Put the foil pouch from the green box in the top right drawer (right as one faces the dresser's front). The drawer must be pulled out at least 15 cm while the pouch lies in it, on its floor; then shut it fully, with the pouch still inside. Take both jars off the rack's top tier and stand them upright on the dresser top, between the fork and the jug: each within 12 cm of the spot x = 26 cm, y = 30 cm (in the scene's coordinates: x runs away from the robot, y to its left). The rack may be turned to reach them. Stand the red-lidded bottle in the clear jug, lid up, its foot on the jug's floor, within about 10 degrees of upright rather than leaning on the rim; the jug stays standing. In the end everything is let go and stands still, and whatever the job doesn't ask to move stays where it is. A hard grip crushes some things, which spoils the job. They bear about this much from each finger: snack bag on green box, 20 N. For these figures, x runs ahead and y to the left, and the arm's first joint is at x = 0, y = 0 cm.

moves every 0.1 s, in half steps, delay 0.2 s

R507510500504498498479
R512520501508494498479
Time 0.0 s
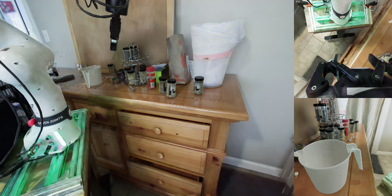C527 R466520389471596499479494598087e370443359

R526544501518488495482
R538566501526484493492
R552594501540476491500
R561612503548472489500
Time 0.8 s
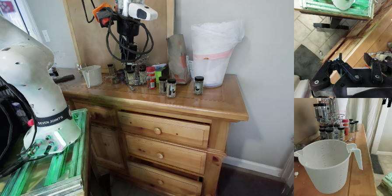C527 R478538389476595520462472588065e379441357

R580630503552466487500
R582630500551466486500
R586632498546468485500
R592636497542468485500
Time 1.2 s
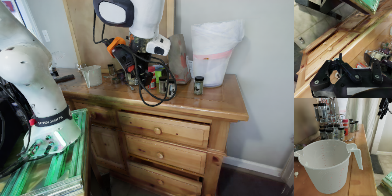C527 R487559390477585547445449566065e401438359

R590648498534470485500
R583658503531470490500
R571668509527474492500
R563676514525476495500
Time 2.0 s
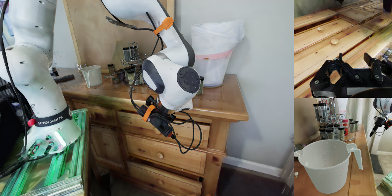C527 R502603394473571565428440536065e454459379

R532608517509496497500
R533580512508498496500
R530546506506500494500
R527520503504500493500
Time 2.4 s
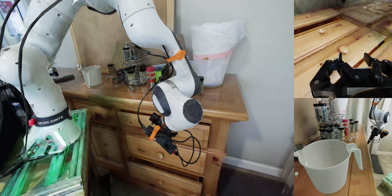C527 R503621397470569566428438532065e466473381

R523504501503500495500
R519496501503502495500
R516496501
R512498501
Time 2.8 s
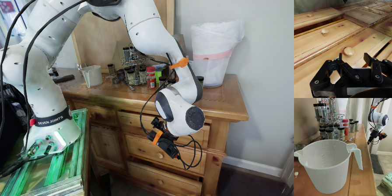C527 R505625397470568566428438531065e469478381

R509498501
R506498502
hold
hold
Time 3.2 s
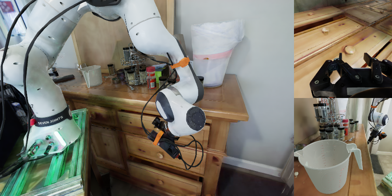C527 R507625397471568568427439531065e470478381

hold
hold
hold
hold
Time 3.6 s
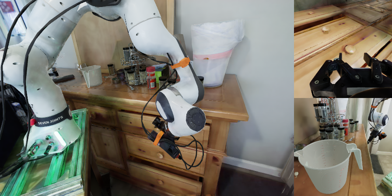C527 R507625398472568568427439530065e470478380

hold
R496508507
R493516514
R483534532
R475552544
R468564551
R464568553
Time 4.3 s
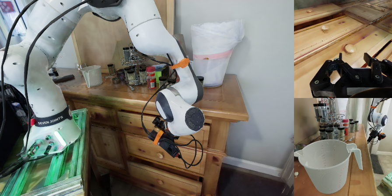C527 R507626401472567569427439530065e470479381

R469560542
R476548532
R487532515
R495518504
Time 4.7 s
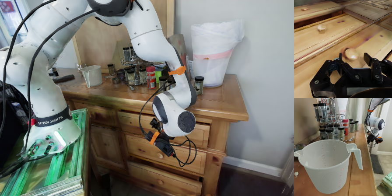C527 R503634409472567569427438530065e472483383

R499512497
R502510497
R501508496
R501508496
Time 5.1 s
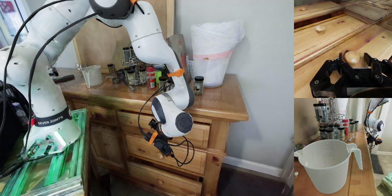C527 R502636410472567569427439530065e472484384

R499508497497498501460
R498508499497498501460
R498506499497498501460
R498504499498498499460
R493502488500498500460
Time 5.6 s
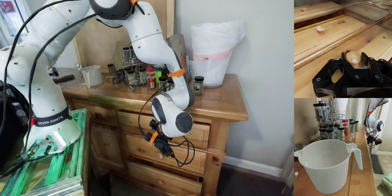C527 R502637410472568568427439530048e472484385

R487500479500498500460
R479500457500498500460
R470500434
R456500400
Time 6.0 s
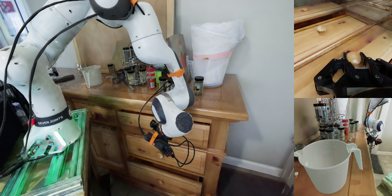C527 R502637410472568568427439530043e472485385

R445500374
R437500354
R432500343
R431500340
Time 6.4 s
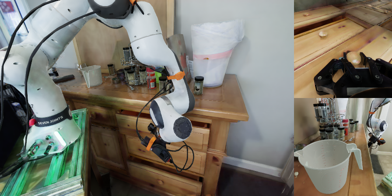C527 R497637399472568568427439530043e473484381

R434498344
R436498351
R437498357
R446498372
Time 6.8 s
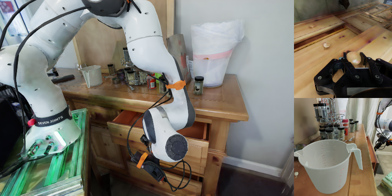C527 R489637379472568568427439530043e474484372

R452498385
R461498408
R469498428
R479498452
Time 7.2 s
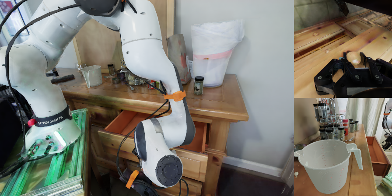C527 R483637364472568568427439531043e474485366

R486498471
R491498482
R491498484
R491498484
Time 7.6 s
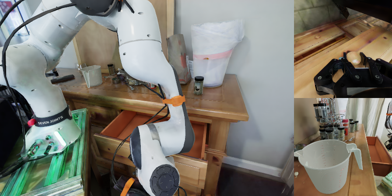C527 R480637359472568567427440531043e474486362

R491498484
R493498486
R492498487
R496498492
hold
R499498504
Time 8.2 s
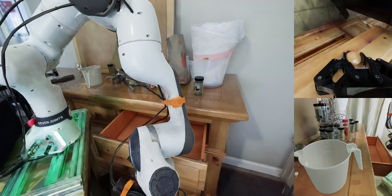C527 R479637356472568567427440531043e474486361

R502498508
R502498508
R502498508
R502498508
R502498508
R502498508
R502498508
R502498508500502500536
R502498508500502500536
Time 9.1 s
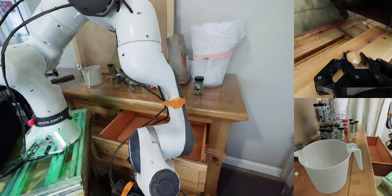C527 R479637356471568567426439530043e474486361

R506488499500502500536
R510480485500502500529
R516458462499504502519
R522438442497504501510
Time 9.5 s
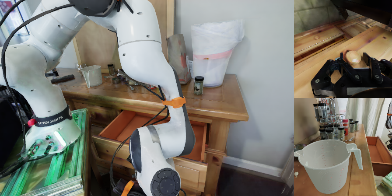C527 R480637357471568568426439529065e474486361

R526416455492510502500
R527398477489514502500
R523380520483518503500
R512366554478520504500
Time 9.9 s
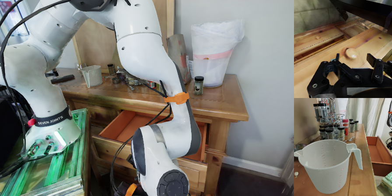C527 R483630350470569566425440528080e471481362

R503354582473522504500
R498350593469524503500
R495348598467528502500
R493346599468530500500
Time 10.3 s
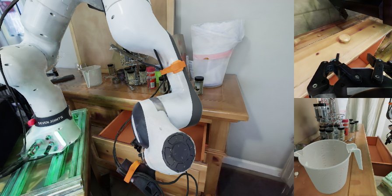C527 R487615356472573562428441536080e463468366

R493348604472534498500
R494350609475538498500
R497354616478544497500
R498360621479548495500
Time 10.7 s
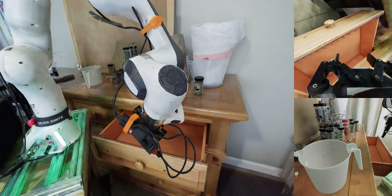C527 R490593372475582551434447553080e438448371

R502366629482552495500
R503372635484554494500
R507378637484556494500
R509384634484556494500
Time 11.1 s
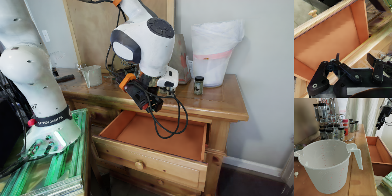C527 R493574391483588545445454570080e414439364

R512398633483558496500
R515410631483558496500
R519430629481558499500
R527444629478556500500
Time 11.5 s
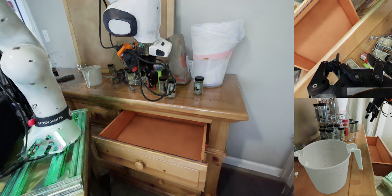C527 R495559410493591541460460582080e401437361

R537462628477554502500
R544476631476554500500
R551492631474554502500
R556504635476552503500
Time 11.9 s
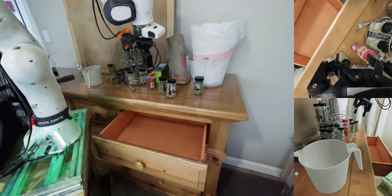C527 R497549433501596529482472594080e399437366

R561510638478550504500
R562512641478548507500
R560510647481542507500
R559508656486536507500
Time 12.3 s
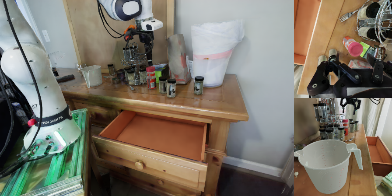C527 R502549450506598517500483599080e407438375

R556508649491526506500
R551508638495518504500
R544508607498514503500
R536506582498512503500
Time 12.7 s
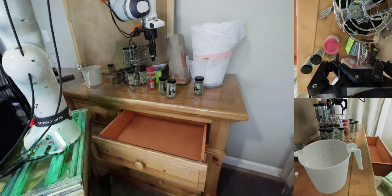C527 R508549471506599509512490599080e421442387

R525502548501512503500
R517500526501510503500
R509498511499510502500
R505498503499510502500
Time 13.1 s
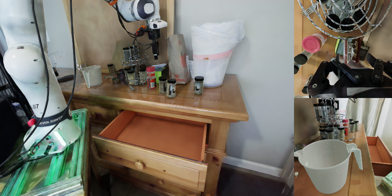C527 R512550483505599509514491599080e429447394

R502498501499510502500
R502498501500508500500
R501500503500506500500
hold
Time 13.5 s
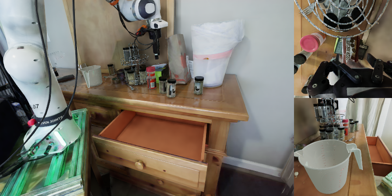C527 R513550484505600508515491598080e430447395

hold
hold
hold
hold
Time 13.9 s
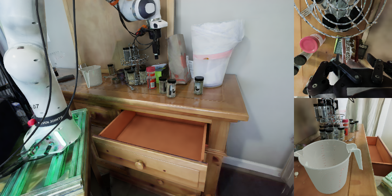C527 R513550484505600508518491598080e431448395

hold
R501510498
R503522499
R503548502
R507570504502498501500
R509582508
R510586509
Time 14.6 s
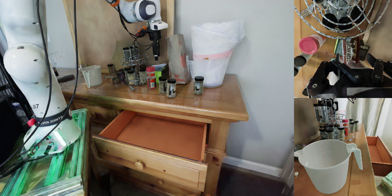C527 R513554484504600507518492598080e432449396

R510572507
R507556504
R506532502
R506516499
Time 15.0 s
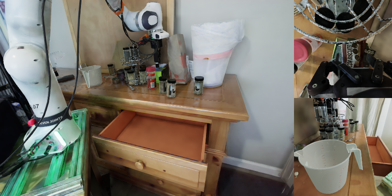C527 R513566485503600507517493598080e436452399

R504506498
R504502498
R504500498
R502502494
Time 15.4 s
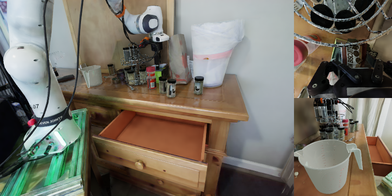C527 R514568486503600507517492598080e437453400

R499502494501500498481
R497500493501500498481
R496496495500500500484
R495500497500500500495
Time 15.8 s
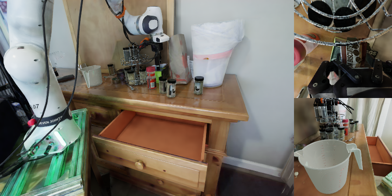C527 R515568486504600509517491598071e437453400

R492490497
R491480496
R488460492
R486442488
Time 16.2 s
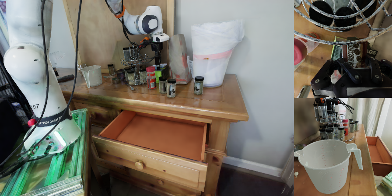C527 R515567485505600509517491598061e437452399

R482436466
R475440444
R474444417
R473446397498500506500
